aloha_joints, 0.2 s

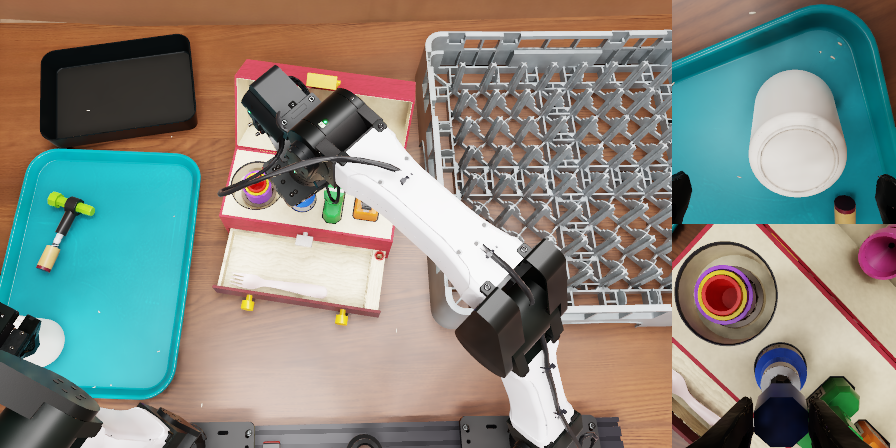R joints 43 123 121 -73 3 8, 360 74 181, 25 17 -95, 57 -82 0, 24. L joints 55 95 72 -69 -4 -101, 158 487 122, -7 1 -100, 42 91 -2, 87. Camera 32 36 907, 33 -1 -94, -2 -100 1
[0.966, 1.666, 1.262, -1.206, -0.065, -1.758, 0.99, 0.756, 2.153, 2.115, -1.267, 0.045, 0.139, 0.27]

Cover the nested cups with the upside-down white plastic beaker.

[0.966, 1.666, 1.262, -1.206, -0.066, -1.759, 1.00, 0.756, 2.154, 2.115, -1.267, 0.045, 0.139, 0.22]
